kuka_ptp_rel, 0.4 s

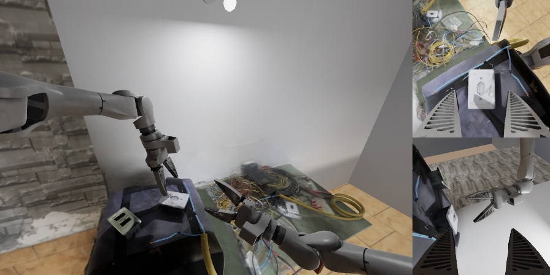R joints -44 -55 -69 -86 -36 31 -41, 384 -1 500, 52 84 16, 16 -28 95, 118. L joints -34 41 118 -74 -35 12 -71, 449 172 500, -5 -26 -96, -98 20 0, 104. Base. Camera -110 24 969, 91 0 -41, 0 -100 1

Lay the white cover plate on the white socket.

END
